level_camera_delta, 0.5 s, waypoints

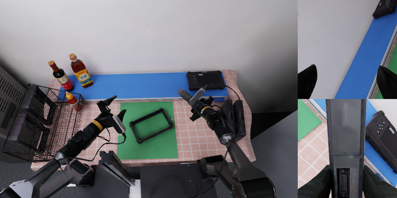R 224 782 430, -9 72 69, 66 -47 58, 35. L -152 696 388, 50 22 83, 44 76 -47, 74. Camera 965, -2 86 51, 100 2 0

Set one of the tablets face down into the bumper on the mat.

R442471516541464488465 L520505495531528526501
